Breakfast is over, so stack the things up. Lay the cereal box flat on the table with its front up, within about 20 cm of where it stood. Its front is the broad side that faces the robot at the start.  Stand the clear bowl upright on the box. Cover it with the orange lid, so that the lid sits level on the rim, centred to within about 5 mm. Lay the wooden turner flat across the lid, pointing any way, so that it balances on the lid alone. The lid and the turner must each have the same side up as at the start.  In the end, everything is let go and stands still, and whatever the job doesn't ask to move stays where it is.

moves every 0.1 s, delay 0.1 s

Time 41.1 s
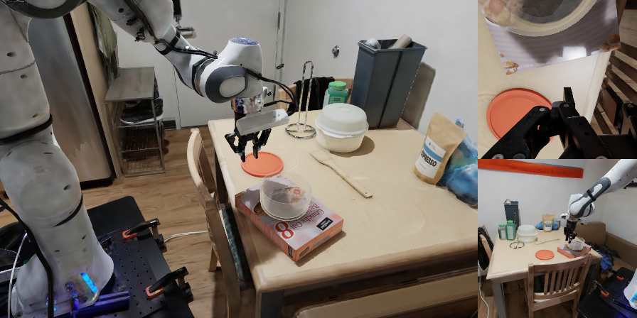C534 R509635450505600505408507463037e425509385

R504510536497501501500
R503512538497502501500
R501514544497502501500
R503513536497502501500
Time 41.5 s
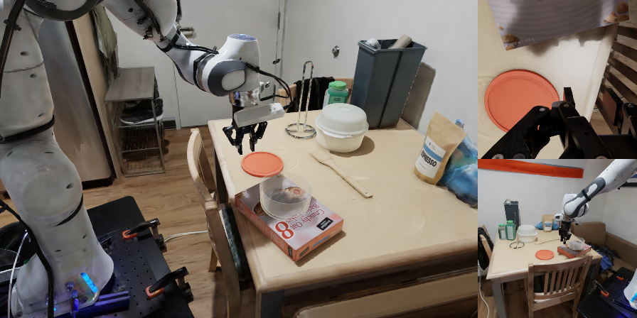C534 R507636462504600504407505462037e428511390

R503519537497502501500
R503523537497502501500
R502527541497502501500
R501536541497501502500
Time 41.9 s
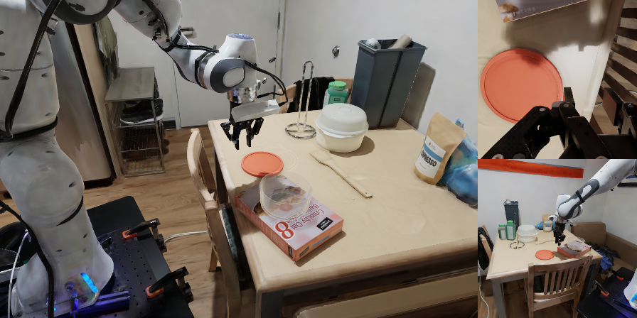C534 R504639472502600504407504463037e431514397

R502541538496501502500
R505538529497502501500
R508537522497502501500
R509534516
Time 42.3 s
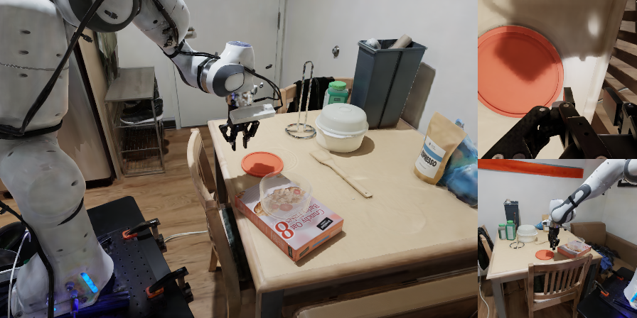C534 R502648480500600501407500462037e435519403

R510529512
R510528510
R509526509
R509524508
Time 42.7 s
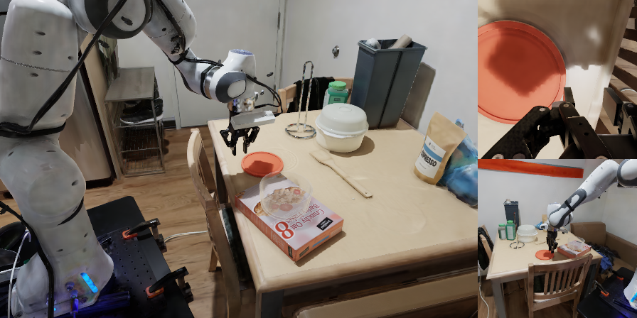C534 R502653482499600500407499462037e438522407

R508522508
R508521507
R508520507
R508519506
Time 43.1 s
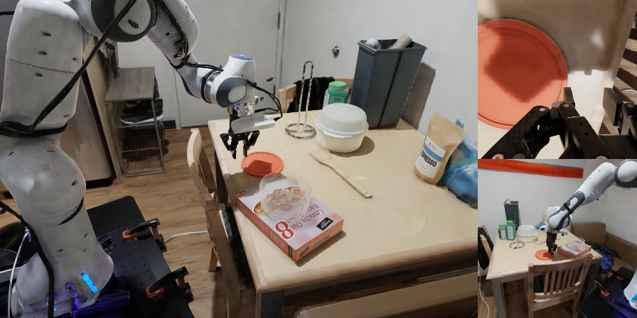C534 R502657482498600500407499462037e440523408

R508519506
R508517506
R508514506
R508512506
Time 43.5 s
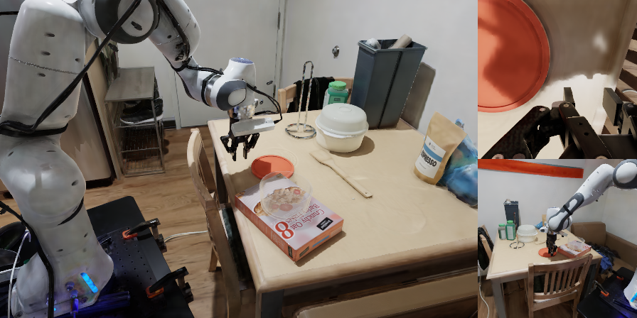C534 R502659482498600500407499462037e440524409

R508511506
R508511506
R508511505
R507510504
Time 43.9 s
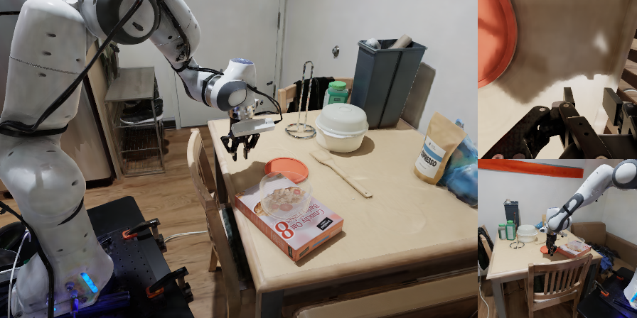C534 R503660483499600501407499463037e441525410

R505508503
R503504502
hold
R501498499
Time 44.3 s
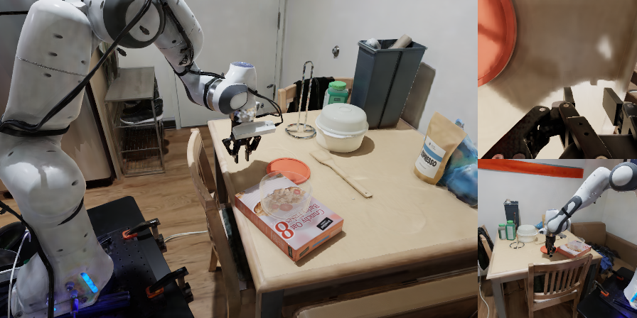C534 R504662484500600500407500464037e442527411

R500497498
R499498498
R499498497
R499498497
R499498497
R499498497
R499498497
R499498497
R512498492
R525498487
